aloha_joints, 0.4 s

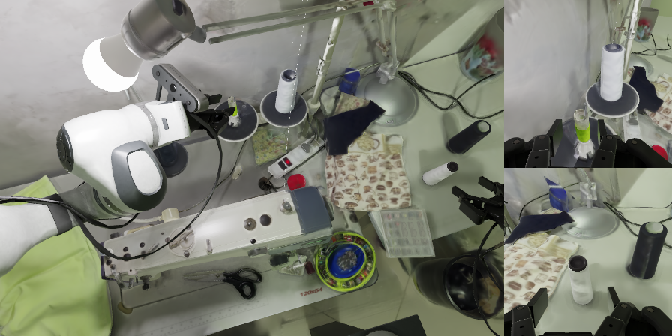R joints 14 -58 -95 -167 -22 174 -69, 334 -595 118, 82 7 -56, 9 -100 0, 70. L joints -138 -44 105 -123 -6 182 58, 634 -68 222, 40 -75 -52, -88 -47 0, 43. Camera 226 -30 831, 37 -9 -93, -25 -97 0
[-2.412, -0.776, 1.839, -2.144, -0.106, 3.181, 1.013, 0.49, 0.247, -1.006, -1.654, -2.919, -0.388, 3.037, -1.200, 0.79]

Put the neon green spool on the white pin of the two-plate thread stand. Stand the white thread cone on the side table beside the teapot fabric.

[-2.223, -0.746, 1.703, -2.237, -0.106, 3.136, 1.008, 0.50, 0.247, -1.006, -1.654, -2.919, -0.388, 3.037, -1.200, 0.80]
